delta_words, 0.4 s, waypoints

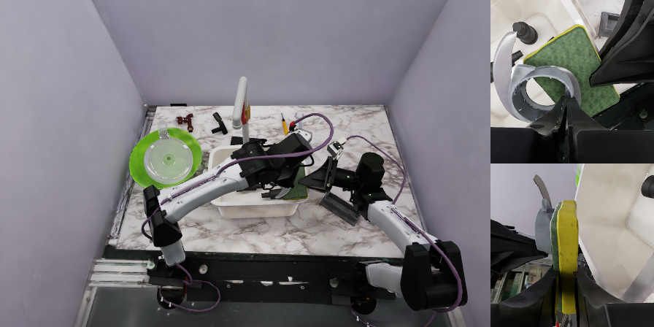R 156 733 395, -94 7 32, 15 96 24, 13. L 108 699 389, 41 76 51, 85 -11 -52, 4. Camera 974, -2 85 53, 100 3 0

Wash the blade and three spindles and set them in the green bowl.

R left 10 up 20 away 40 ccw 5 tipleft 1 close 13 L up 8 away 16 tipaway 4 ccw 2 tipright 1 close 4
